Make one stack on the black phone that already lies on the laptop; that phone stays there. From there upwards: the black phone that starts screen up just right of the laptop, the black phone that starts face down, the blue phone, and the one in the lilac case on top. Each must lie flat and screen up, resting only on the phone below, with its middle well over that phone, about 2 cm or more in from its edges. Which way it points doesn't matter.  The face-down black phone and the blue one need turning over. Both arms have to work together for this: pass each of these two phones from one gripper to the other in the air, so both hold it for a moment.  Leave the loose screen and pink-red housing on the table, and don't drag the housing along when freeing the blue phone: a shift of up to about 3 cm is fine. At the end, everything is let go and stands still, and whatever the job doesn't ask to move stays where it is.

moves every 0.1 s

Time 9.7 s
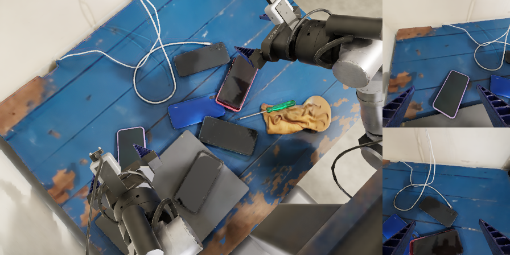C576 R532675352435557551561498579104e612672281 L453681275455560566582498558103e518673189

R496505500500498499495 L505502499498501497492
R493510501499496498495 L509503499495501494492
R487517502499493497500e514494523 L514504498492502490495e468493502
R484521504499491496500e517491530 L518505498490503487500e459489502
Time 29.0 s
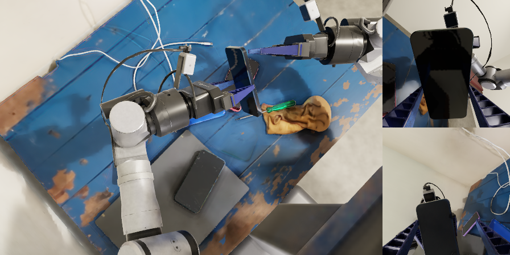C576 R533669335400492495491588547093e636666284 L529673316587521545544424452074e483645225

R486521492515491492500 L488519474494504518490
R485522491514492491500 L491519474494504517490
R484522491514492491500 L490518474494505517490
R484522491515491492500 L490518475494505518490
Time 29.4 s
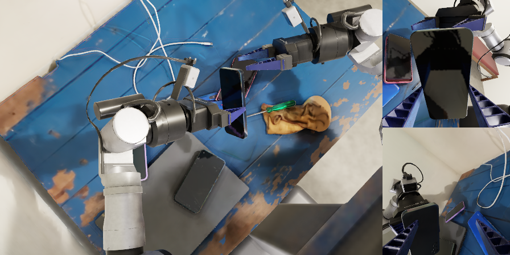C576 R528678332401506485495578562093e634665291 L524680307582543538557431455074e476642218

R484522491515491492500 L490517475494504518490
R485522491514492491500 L490517475494504518490
R485522491514492491500 L490517475494505518490e492491492
R484521491515491491500 L490517475494505518490e494493494
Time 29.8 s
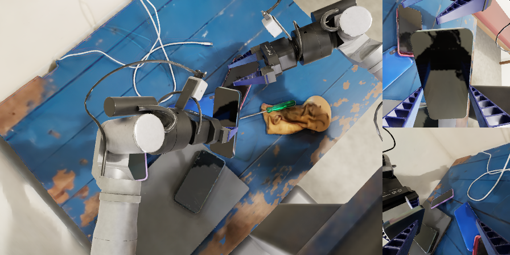C576 R522688328406523476496564576093e630663297 L519688296569567529571445457074e471636214

R483521491515491492500 L490516475494504517490
R484521491515491492500 L489518474494504517490
R485523491515492491500 L490517475494505518490
R484522492515492491500 L489517474493505518490
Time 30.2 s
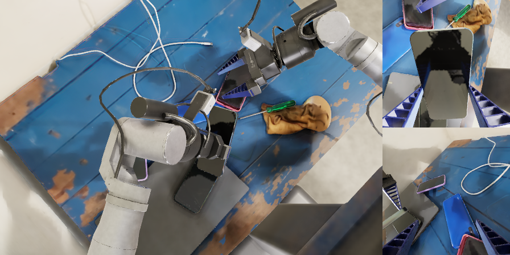C576 R515699324414543472493544589093e625662304 L514696285549586518582462457074e468632212

R484520490514491492500 L490517475494505517490
R484520491514491492500 L488518475494504518490
R484522492514491491500 L489518474494504518490
R484522491515491491500 L489517474494505518490
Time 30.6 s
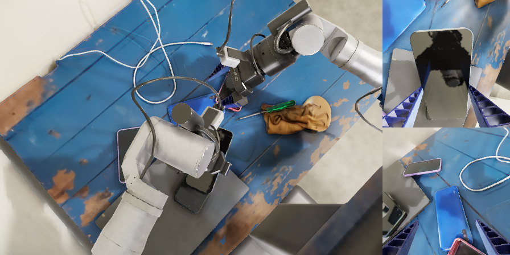C576 R510707322423558472487528595093e619660308 L510702276529595509587478455074e467629213

R483522490515491492500e476501502 L488518474493505517490
R484520489513492492500e475502500 L490518476494504516490
R489511492507495495500 L495512485496503510490e504506505
R492508494506496497500 L498512490497503507490e505508504
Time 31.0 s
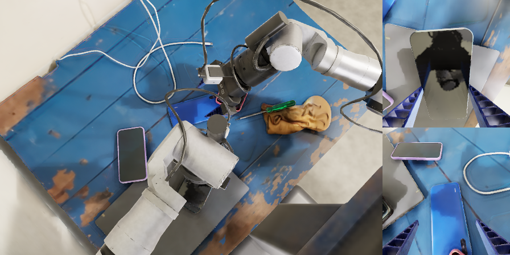C576 R504715319433571477479512597093e610660309 L505709267507600500587494451074e468630215

R494510497507496496500 L496516492498501506490
R492509494506496496500 L497517490498501505490
R493507496504497497500 L498514492498501504490
R495506496503498498500 L499511494498501503490
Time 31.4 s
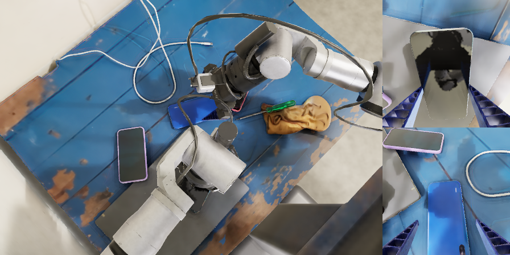C576 R502719318437575480476506597093e606660309 L504714265501600498587499450074e470632216

R496505497503498498500 L498509495498500503490
R496504496503498498500 L498507497
R496504497503498499500 L500507498
R496504497502498499500 L500508499
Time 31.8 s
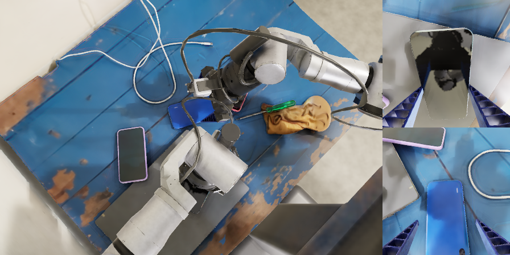C576 R501721317440578482473502596093e604660309 L503717264498600497587500450074e470634217

R496504498503498498500 L501508499
R496504497503498498500 L500507499
R497502497 L500505499
R498501498 L500503500
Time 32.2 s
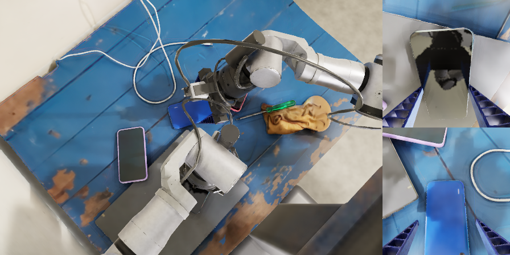C576 R500722316442580483471500596093e602660309 L503719264498600497587500450074e471634216

L500502499
L500502499
L500502499
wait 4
R500502499
R500504498
R499504498
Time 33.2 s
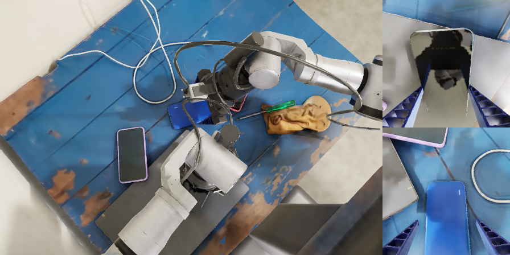C576 R499723316442580483471500596093e601660308 L503719264498600497587500450074e471635217

R500505499
R500506500
R501507500
R501507500
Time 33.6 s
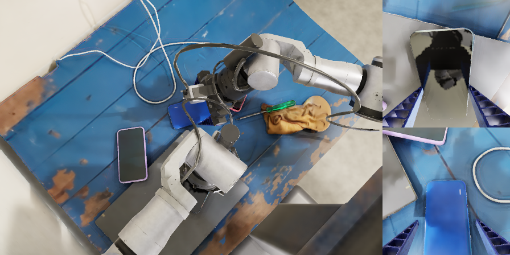C576 R499725316442580483471499596093e601660308 L503719264498600497587500450074e471635217

R501507500
R500506499
R500506499
R501505499
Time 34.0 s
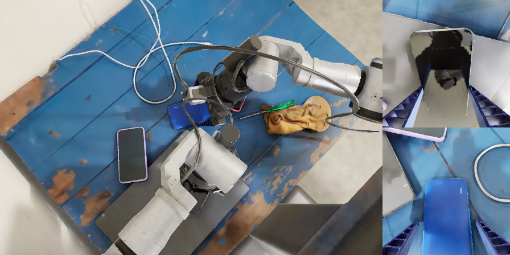C576 R499727316442580483471500596093e600661307 L503719264498600497587500450074e471635217

R501506500
R500506500
R500506500
R501506499
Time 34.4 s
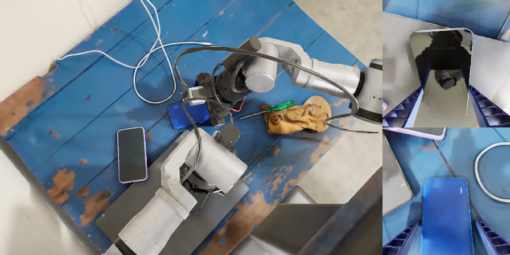C576 R499729316441579483471499596094e600661307 L503719264498600497587500450074e471635217

R500500500
R500500500500500500500
hold
hold
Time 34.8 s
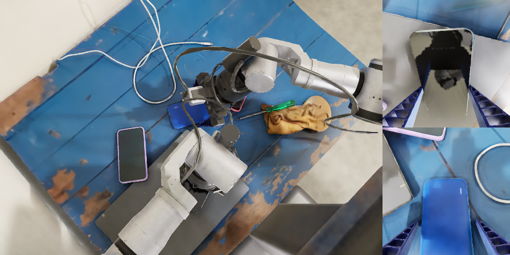C576 R498729316441579483471499596094e600661307 L503719264498600497587500450074e471635217

hold
hold
R500501500500500500460 L500501499500500500530
R501501500500500500460 L500501499500500500530
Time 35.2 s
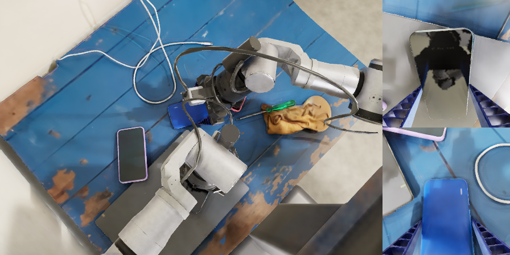C576 R498729316441579483471499596079e600661307 L503719264498600497587500450087e471635217

R501501500500500500460 L500501499500500500526
R501500501500500500460 L500500500500500500506
R501500501500500500460
R501501501500500500460
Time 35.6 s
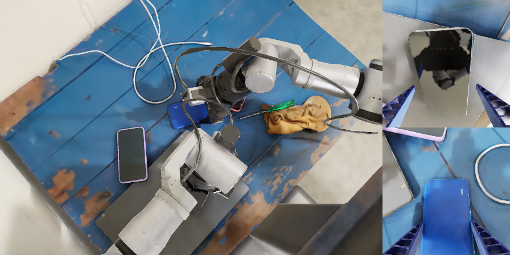C576 R498729316441579483471499596076e600661307 L503719263498600497587500450103e471635216

hold
R500498500 L500493500
R499496500 L500486500
R495496500 L499475505501499498500
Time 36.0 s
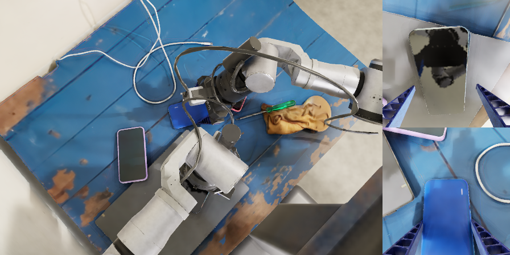C576 R499729315441579483471500596076e600661307 L504717263498600496587499450103e471634216

R490496499 L499470509501498495500
R485496498 L499472514502496492500
R482495496 L499476515502495490500
R483485498 L498480516502494490500
